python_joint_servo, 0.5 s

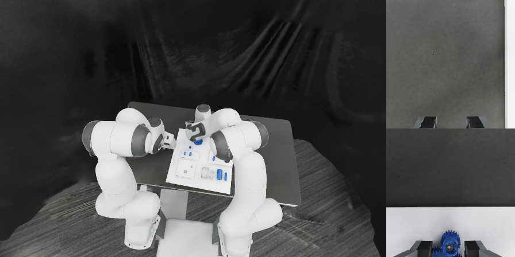R joints 21 33 2 -119 -3 153 75, 539 -21 42, 1 0 -100, -9 -100 0, 29. L joints 3 12 -6 -155 6 167 41, 402 221 63, 0 0 -100, -9 -100 0, 26. Camera -155 -14 1215, 53 3 -85, 10 -100 2
right.servo_j([0.364, 0.584, 0.035, -2.073, -0.050, 2.670, 1.310])
right.gripper.move(0.029)
left.servo_j([0.055, 0.209, -0.102, -2.701, 0.105, 2.908, 0.724])
left.gripper.move(0.026)

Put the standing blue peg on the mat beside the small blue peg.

right.servo_j([0.328, 0.248, 0.043, -2.485, -0.031, 2.731, 1.270])
right.gripper.move(0.030)
left.gripper.move(0.025)
